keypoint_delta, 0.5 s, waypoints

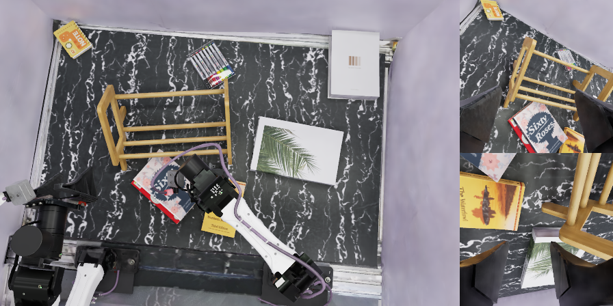R -35 1083 68, -16 96 21, -2 -22 98, 52. L -368 873 63, -2 25 97, 89 -43 13, 93. Camera 1231, 0 99 13, 100 0 0

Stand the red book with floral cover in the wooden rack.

R413559532593494484503524442
